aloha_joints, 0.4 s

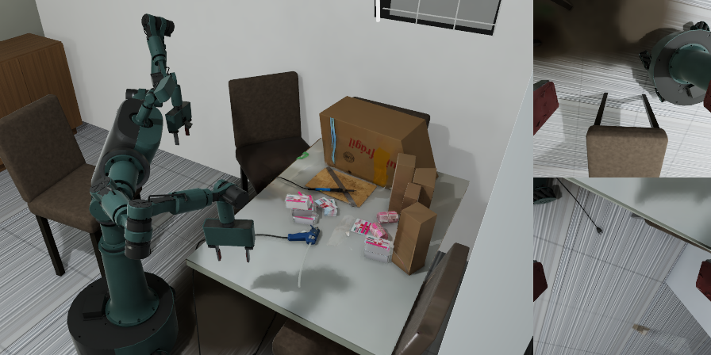R joints 52 28 143 103 -85 68 -37, 536 -462 196, 8 1 -100, 96 -26 8, 86. L joints -112 59 41 -154 -146 49 -48, 350 307 219, 3 -3 -100, -45 -89 2, 86. Base. Head -8 63. Camera 514 -1582 1271, 9 82 -56, 99 -11 0
[-1.960, 1.028, 0.719, -2.691, -2.544, 0.852, -0.833, 1.00, 0.910, 0.497, 2.497, 1.798, -1.490, 1.189, -0.647, 1.00, 0.000, 0.000, 0.000, -0.139, 1.097]

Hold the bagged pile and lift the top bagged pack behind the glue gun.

[-1.960, 1.027, 0.718, -2.690, -2.544, 0.852, -0.833, 1.00, 0.910, 0.497, 2.497, 1.798, -1.490, 1.189, -0.647, 1.00, 0.020, 0.000, 0.000, -0.139, 1.095]
